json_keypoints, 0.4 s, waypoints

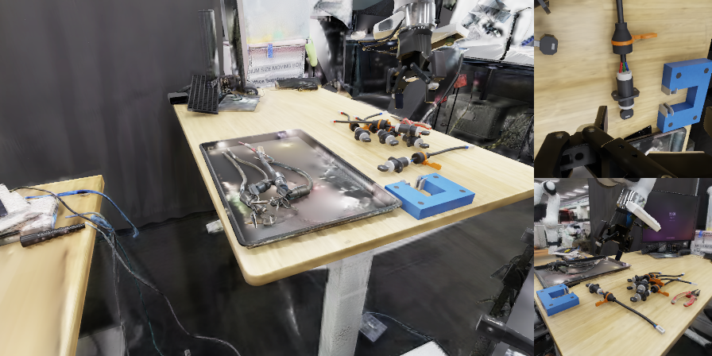R 499 -185 147, -31 27 -91, -87 32 39, 89. Camera 206 534 346, 66 -58 -48, -67 -74 -3
{"arm": {"points": [536.0, -217.5, 256.4, 546.0, -202.6, 125.9, 451.9, -168.1, 167.9]}}

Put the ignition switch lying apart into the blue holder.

{"arm": {"points": [556.7, -234.3, 249.5, 562.9, -215.0, 119.3, 467.1, -189.5, 164.0]}}
